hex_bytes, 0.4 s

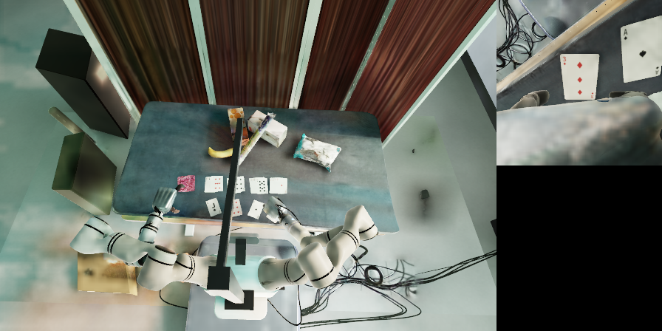R 114 1280 432, 10 99 12, -79 0 61, 79, tips -25 77 142, -31 143 144, -31 81 87, -46 85 74, -65 86 72. L -327 1168 451, 45 85 28, 21 -41 89, 100, tips 8 67 148, 18 157 145, 23 83 92, 38 90 76, 56 92 67. Camera 1329, -1 88 47, 100 2 0

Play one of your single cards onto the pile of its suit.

80880883D8048037F8452800800800800800800800800800800800800800800800800800800800800800000800800800800800800800800800800800800800800800
